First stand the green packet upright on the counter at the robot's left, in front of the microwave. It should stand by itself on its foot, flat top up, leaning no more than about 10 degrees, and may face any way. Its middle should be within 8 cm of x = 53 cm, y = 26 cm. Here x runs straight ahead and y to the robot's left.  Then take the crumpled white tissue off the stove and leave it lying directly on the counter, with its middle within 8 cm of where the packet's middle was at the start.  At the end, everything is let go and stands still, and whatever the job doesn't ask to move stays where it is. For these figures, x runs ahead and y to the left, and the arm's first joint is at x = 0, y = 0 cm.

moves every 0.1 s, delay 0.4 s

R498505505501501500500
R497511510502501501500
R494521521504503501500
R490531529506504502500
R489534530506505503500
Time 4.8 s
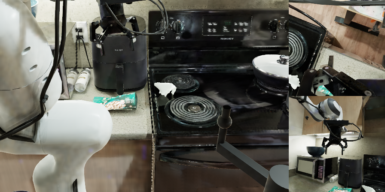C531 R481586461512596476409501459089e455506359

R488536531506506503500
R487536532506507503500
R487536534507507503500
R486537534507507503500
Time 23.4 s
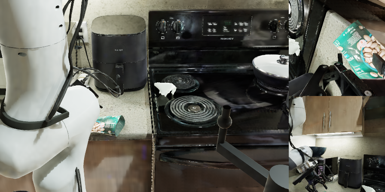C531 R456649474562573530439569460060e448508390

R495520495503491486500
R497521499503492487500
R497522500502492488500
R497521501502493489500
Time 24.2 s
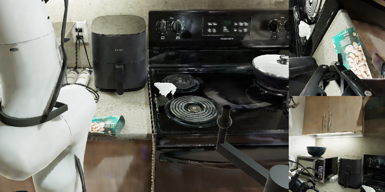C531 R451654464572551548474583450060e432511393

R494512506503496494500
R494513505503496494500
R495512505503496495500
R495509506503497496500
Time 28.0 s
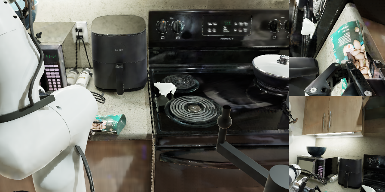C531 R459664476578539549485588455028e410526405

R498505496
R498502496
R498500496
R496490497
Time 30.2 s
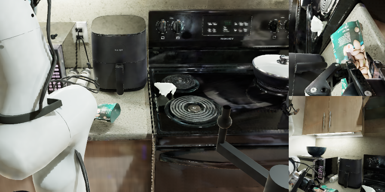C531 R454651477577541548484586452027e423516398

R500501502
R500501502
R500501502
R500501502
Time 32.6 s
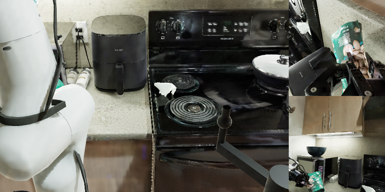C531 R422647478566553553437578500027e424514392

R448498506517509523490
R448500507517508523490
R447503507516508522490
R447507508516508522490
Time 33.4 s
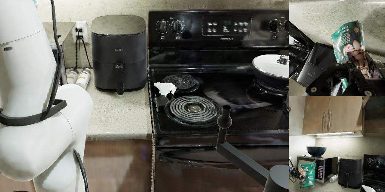C531 R394642481552558563415538535027e421514390

R465517510510504513490
R469517510508503511490
R471516509508502511490
R476514507506500508490
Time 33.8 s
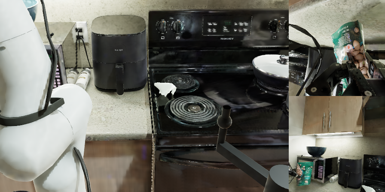C531 R381642483547556568413514548026e415517390

R481515506504499506490
R485516506502498504490
R487517506501498504490
R488517506501498503490
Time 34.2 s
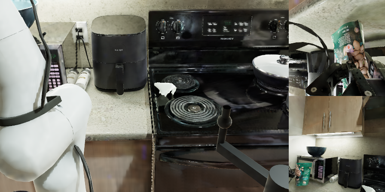C531 R374645485545555570416501554026e409521391

R490516505501498503490
R491516505501497502490
R492517505500497502490
R492515504500497502490
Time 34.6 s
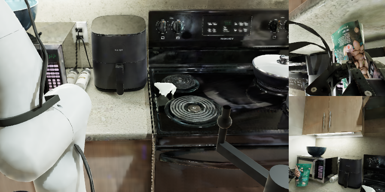C531 R371648486545554571416497555026e406523392

R492512504500497502490
R493510504499497502490
R493508503499497502490
R493508503499497502490
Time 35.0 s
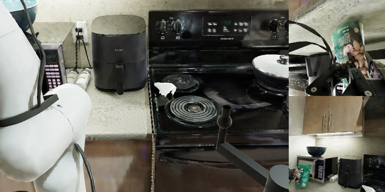C531 R371650486545553572417496555026e404525392

R494508503499497502490
R495507503499498502490
R497505502
R498503501
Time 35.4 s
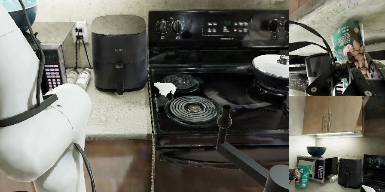C531 R370651487545553572417496555026e403526392

hold
hold
hold
hold
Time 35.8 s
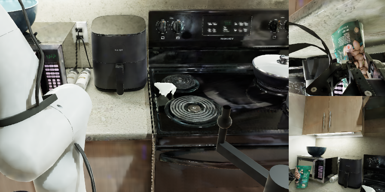C531 R369652487542555572416495553026e403526393

hold
hold
R501500499500500500534
R501500499500500500534
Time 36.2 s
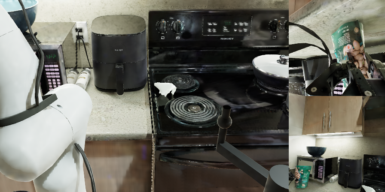C531 R369653487542555572415495553026e403526393

R501500499500500500534
R501500499500500500526
R501500499500500500517
R501500499500500500507
hold
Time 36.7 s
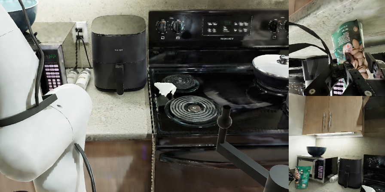C531 R369653487542555572415494553039e402526393

hold
hold
hold
hold
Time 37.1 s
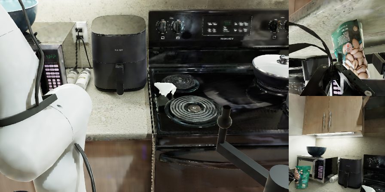C531 R369653487542555572415494553060e402526393

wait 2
R498499496
R495497492
R487493483
R480488476
R475481468
R473476464500503500500
R480478471
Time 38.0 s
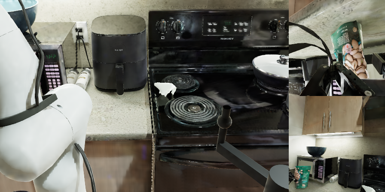C531 R368653487541555573415494553059e402526393

R489475471497505502500
R498472471495508504500
R512466469491511507500
R523460466488513510500
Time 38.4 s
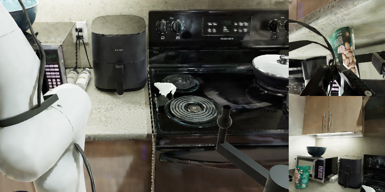C531 R360650478540556573415493552059e403525390

R534457464486515513500
R540456464485515514500
R547462471485514514500
R552468477486512513500
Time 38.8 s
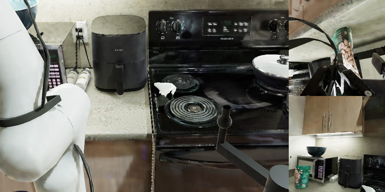C531 R357643471541561568420488558059e408520387

R544479483489509510500
R544488490490507509500
R543494495490506508500
R546497500490505508500
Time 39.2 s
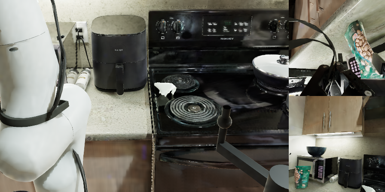C531 R366632464540573555432484571059e424512384

R534498500492503507500
R534498501492503507500
R535497502492503507500
R541497505492504508500
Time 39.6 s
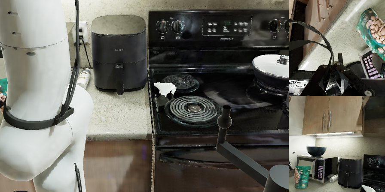C531 R379627464539580546440484578059e439507382

R533497504492503507500
R535497504492503508500
R536496504492503508500
R540497506492504509500
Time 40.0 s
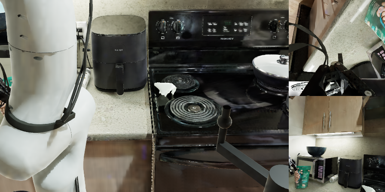C531 R391627466537583541444484582059e447506381

R532497504493503508500
R533497504493503508500
R534497504493503508500
R539497507493504509500
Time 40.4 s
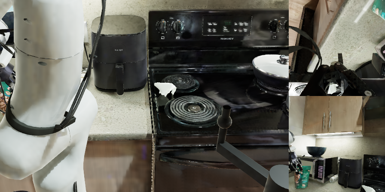C531 R403626470535587536449485585059e455506379

R531497505494503508500
R532496506494503509500
R533496506494503509500
R538496508493504510500
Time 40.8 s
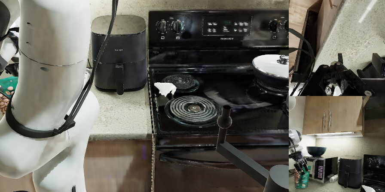C531 R414625473532590530454486588059e462506376

R530497506494503508500
R531497507494503509500
R532496509495503509500
R538496512494504509500
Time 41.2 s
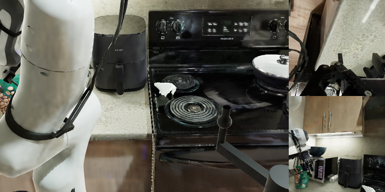C531 R426624476528593525459488590059e467507374

R531495511495503508500
R531494515496503507500
R532495518496503507500
R537496521496503507500
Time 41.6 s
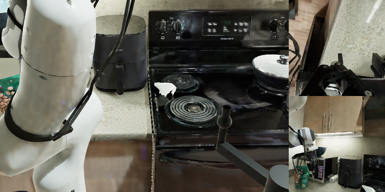C531 R437624479524595520464489593059e471508372

R531497519497502506500
R532499523497502505500
R533501526497502504500
R538502530497502504500
